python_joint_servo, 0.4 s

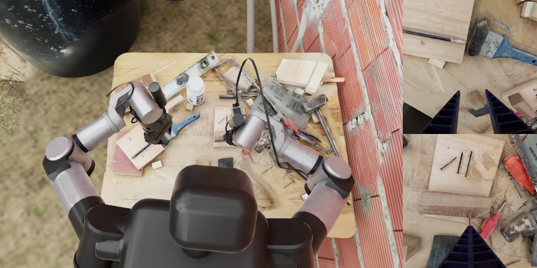R joints -55 -45 55 -103 -52 82 -41, 392 -131 83, 25 7 -97, 27 -96 0, 2. L joints -54 50 -44 -96 75 91 -20, 361 146 127, -7 -13 -99, 86 -50 1, 41. Camera 15 -2 1302, 30 1 -95, 7 -100 1
right.servo_j([-0.965, -0.786, 0.966, -1.800, -0.909, 1.430, -0.721])
right.gripper.move(0.002)
left.servo_j([-0.947, 0.873, -0.762, -1.679, 1.317, 1.593, -0.357])
left.gripper.move(0.041)

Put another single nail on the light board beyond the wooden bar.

right.servo_j([-1.076, -0.625, 0.942, -1.436, -0.909, 1.406, -0.704])
right.gripper.move(0.000)
left.gripper.move(0.042)
